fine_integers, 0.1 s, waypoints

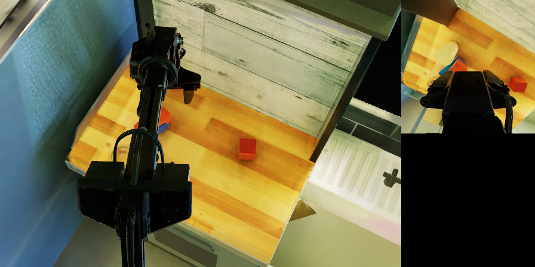R 392 193 105, 3 2 -100, 50 -86 -1, 46. Camera 64 -42 843, 36 19 -91, 48 -88 0
39173,19273,10541,-30187,-8175,-490,4625

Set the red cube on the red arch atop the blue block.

39323,14803,9541,-30067,-8210,-690,4674
